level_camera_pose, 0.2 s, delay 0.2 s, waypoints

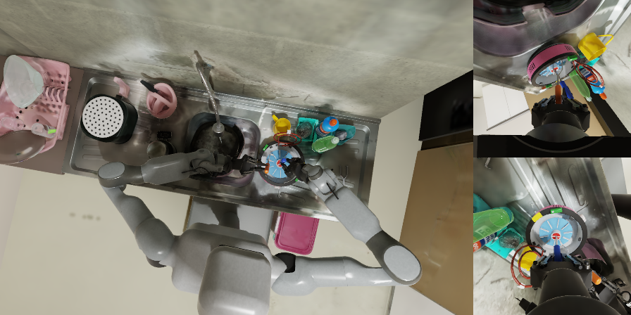R 206 1347 97, -31 90 31, -71 0 -70, 20. L 127 1330 71, 93 35 -6, 23 -45 86, 18. Camera 1490, 0 100 9, 100 0 0
R551837274469590531429500430020 L532832268593535494523455586018

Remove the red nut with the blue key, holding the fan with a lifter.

R552837274459590515465499406000 L531833269593536495522455587000
